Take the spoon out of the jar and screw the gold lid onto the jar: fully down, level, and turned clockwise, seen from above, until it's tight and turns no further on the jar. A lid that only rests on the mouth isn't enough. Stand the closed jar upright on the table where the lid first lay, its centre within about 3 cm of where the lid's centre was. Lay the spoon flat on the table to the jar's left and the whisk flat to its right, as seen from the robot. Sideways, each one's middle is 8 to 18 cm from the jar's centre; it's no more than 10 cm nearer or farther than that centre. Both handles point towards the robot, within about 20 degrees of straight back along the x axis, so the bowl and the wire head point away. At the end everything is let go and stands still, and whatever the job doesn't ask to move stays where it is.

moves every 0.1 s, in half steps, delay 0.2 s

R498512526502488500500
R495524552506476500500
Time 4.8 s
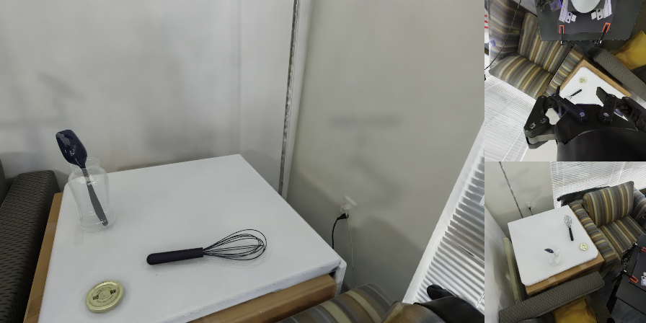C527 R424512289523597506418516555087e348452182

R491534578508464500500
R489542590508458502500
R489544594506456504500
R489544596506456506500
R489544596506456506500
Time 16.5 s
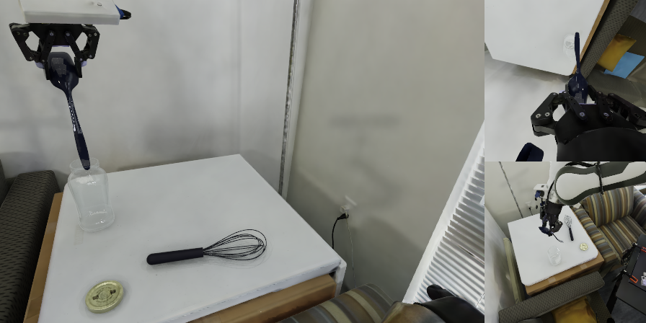C527 R411533401477593529419499442053e385443274

R536568464488554492490
R536574466488554492490
R538578470488554492490
R540584474486554492490
R542586479486554492490
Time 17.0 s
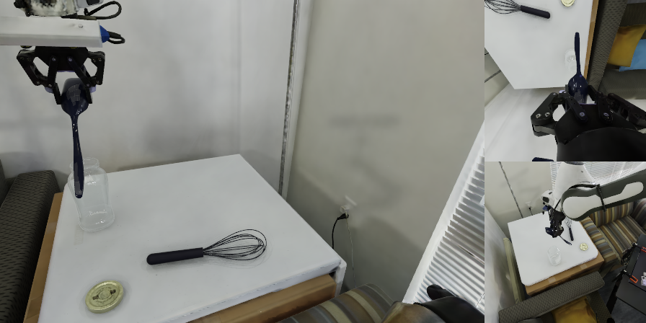C527 R418545395490596526404498473053e383443274

R544588481486554494490
R546586483486554494490
R548584485486554494490
R552582487486554494490
R556578491486554496490
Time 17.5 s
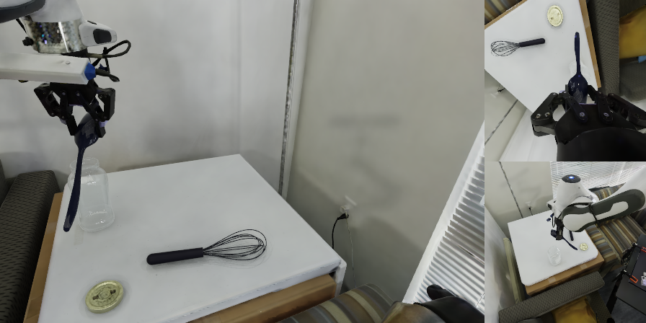C527 R424561389498599516400497507053e382447280

R562574497486554496490
R564572501486554498490
R564574503486552502490
R562576505486550504490
R558582509490544506490
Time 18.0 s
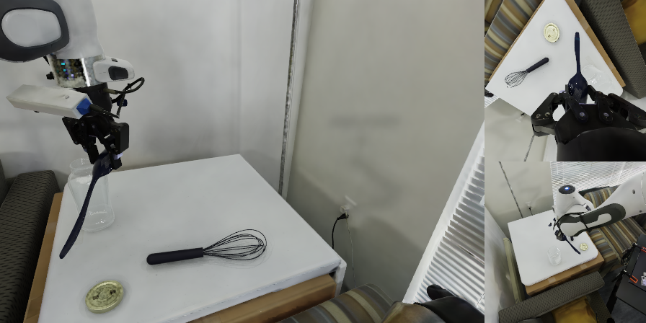C527 R433574385502600507407500536053e381454287

R550586511492538504490
R536590514494528504490
R522594516496518504490
R512596518498512502490
R508598520500506502490
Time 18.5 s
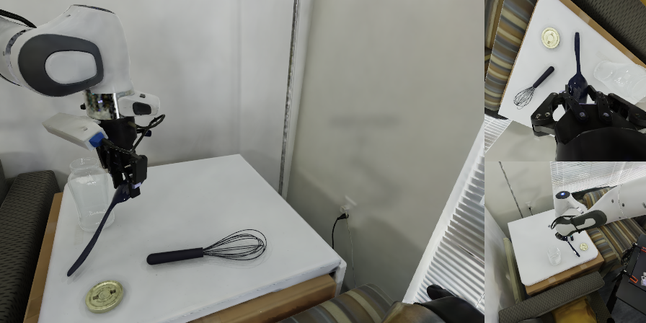C527 R442589383501600500418501558053e385465296

R504602518
R502600516
R502580516
R504568516
R504556518
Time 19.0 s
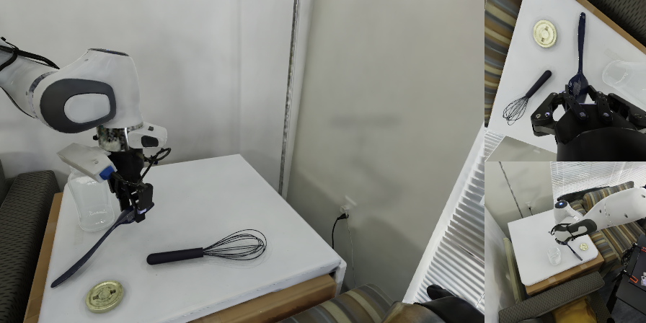C527 R442605383499600498420501560053e388475301

R506548518506502498490
R506542518506502498490
R506534516
R504530516
R504528516
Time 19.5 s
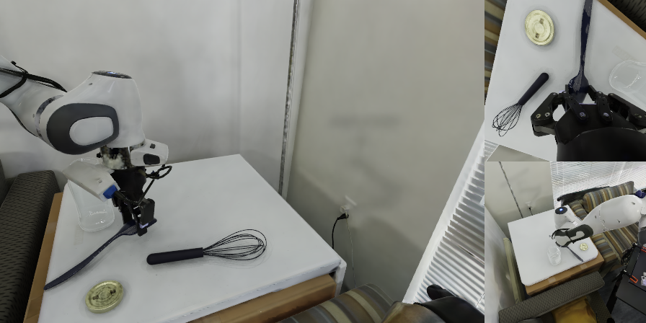C527 R443614383500600498420501561053e389481304

R504528514
R504530514
R504530514
R504526514
R504520514
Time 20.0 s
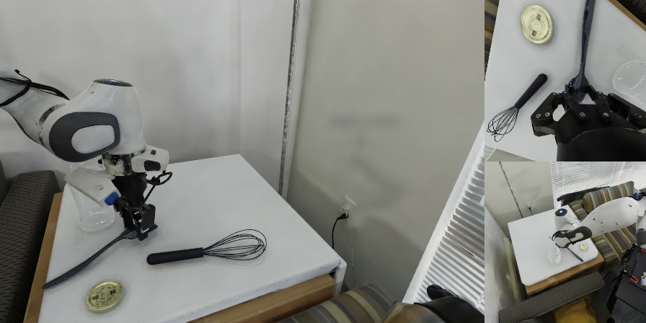C527 R442618383500600498421501561053e390483305

R504514514
R504512514
R504510514
R504508514
R504506512
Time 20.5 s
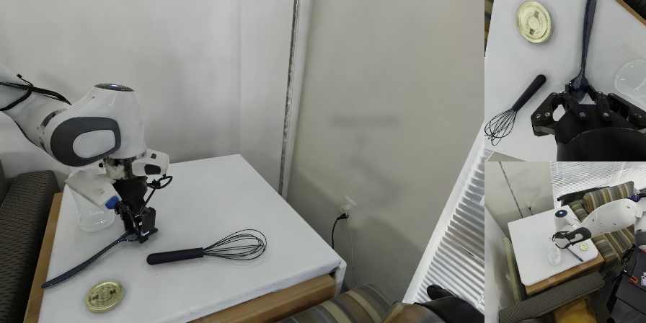C527 R442619384500600498421501561053e390484305

R504502508
R502500506
hold
hold
hold
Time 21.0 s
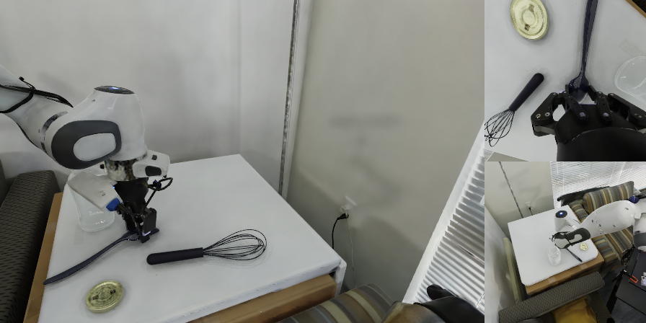C527 R443620385500600500421500562052e390486306

hold
hold
R500496496500498500519
R500494496500498500519
R500494496500500500519
R500494496498500500512
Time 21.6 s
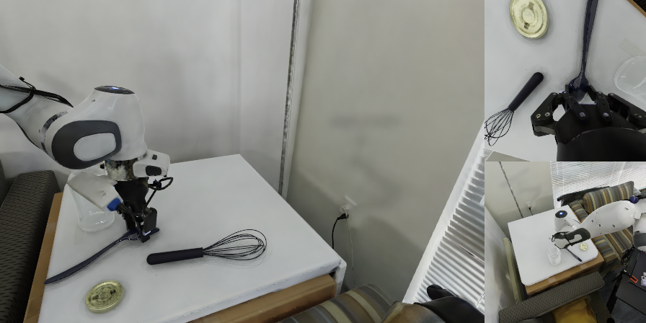C527 R443620386500600500421500561056e390486306

R510456504498506500500
R520416512498512500500
R542420522498528502484
R556434527496540504484
R566456501494548504487
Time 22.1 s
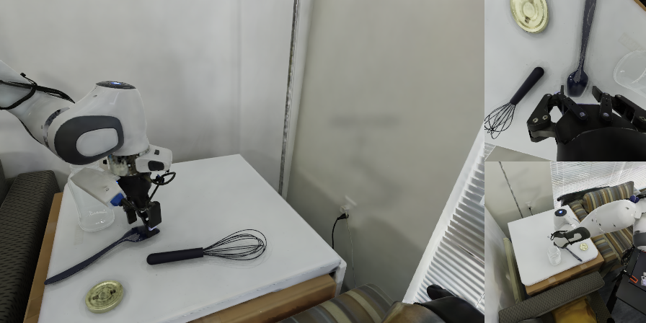C527 R446615389501600503423499564068e391485305

R574474475494550504500
R575486447494550502500
R567488431494548502500
R559484423494546504500
R553478417494546504500
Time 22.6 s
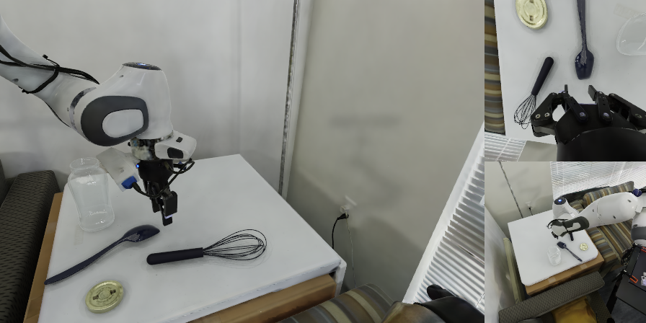C527 R460609388501600503443499582055e396485304

R531478432494534504500
R525472436496534504500
R519468440496532504500
R519466440498534506500
R511470450498526506500
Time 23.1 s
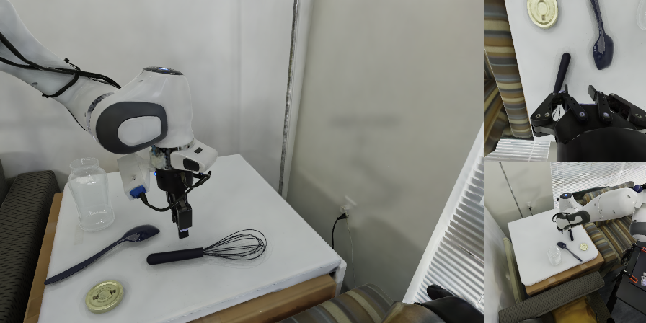C527 R470609379502600501459500591055e399484303

R507470452498524506500
R505472456498522506500
R502472460498522504500
R500474462498522504500
R500474464498520504500
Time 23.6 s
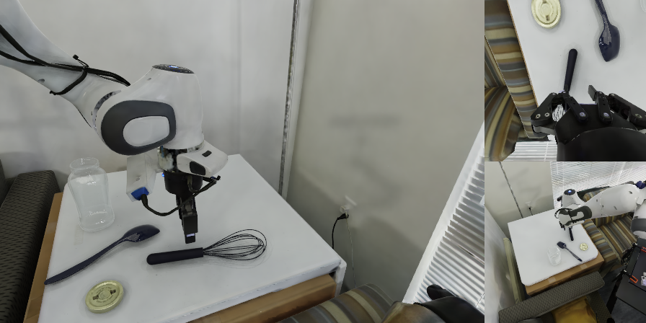C527 R476607374502600501471500596055e401482302

R498474464498520506500
R498474464498518506500
R500474464498518506500
R494476468498514506500
R488478472498512506500
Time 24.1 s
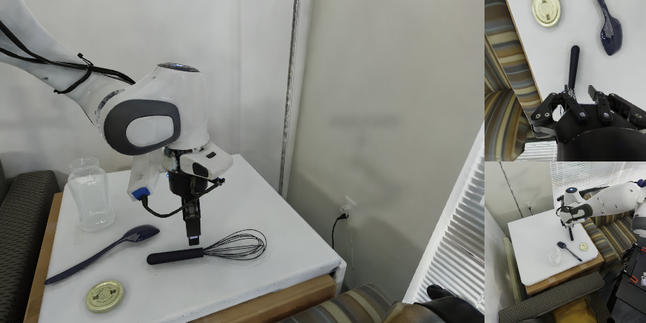C527 R479606371502600501478499598055e401481302

R484480474496510506500
R482480476496510506500
R482480476496508506500
R482480476496508506500
R484480478496506504500
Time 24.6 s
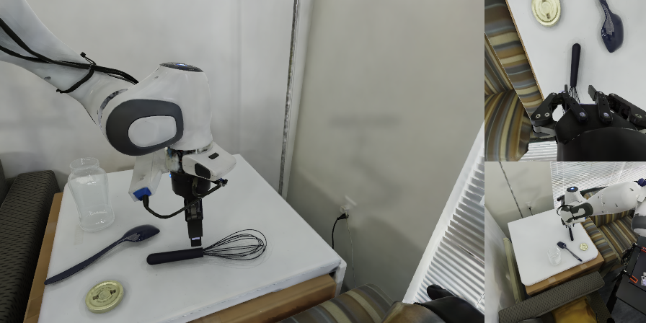C527 R480606371502600501480499598055e402481301

R486484484
R492490488
R496496492
R500502496
R502504500
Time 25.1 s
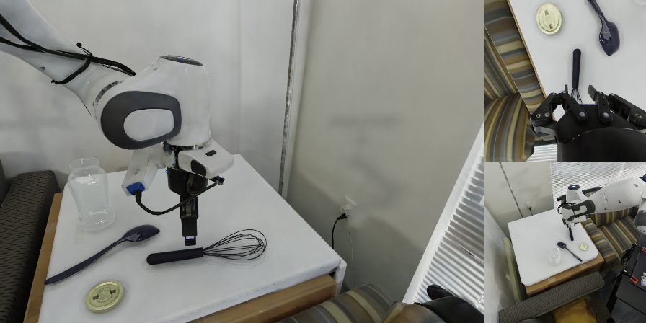C527 R478603368499600501484499599055e401477300

R504504502
R506504504
R506504504
R506504504
R506504504
R506504504
R504504504
R504504504
R504504504
R504504504
R504504504
R504502504
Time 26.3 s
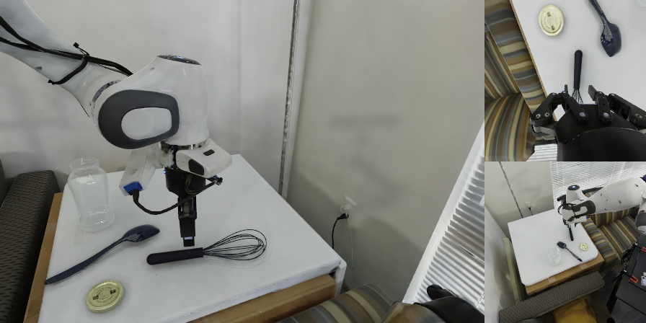C527 R477603367500600499483501599055e401477300

R504500504
hold
hold
hold
hold
